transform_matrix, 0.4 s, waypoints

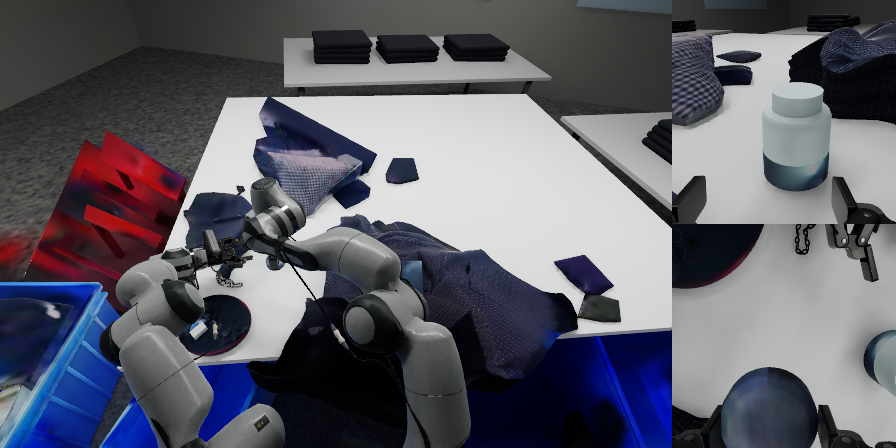R 604 263 190, 0 2 -100, 98 19 0, 66. L 723 412 87, 54 -80 -26, -83 -56 -2, 89. Camera -61 8 1096, 69 5 -72, 9 -100 2
right matrix: -0.189 0.982 0.000 0.604 0.982 0.189 0.020 0.263 0.020 0.004 -1.000 0.190; gripper: 0.066
left matrix: 0.133 -0.831 0.540 0.723 -0.225 -0.556 -0.800 0.412 0.965 -0.015 -0.261 0.087; gripper: 0.089

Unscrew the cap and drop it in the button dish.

right matrix: -0.175 0.983 0.060 0.524 0.983 0.170 0.076 0.393 0.065 0.072 -0.995 0.117; gripper: 0.027
left matrix: 0.194 -0.658 0.728 0.661 -0.175 -0.753 -0.634 0.562 0.965 -0.004 -0.261 0.135; gripper: 0.090
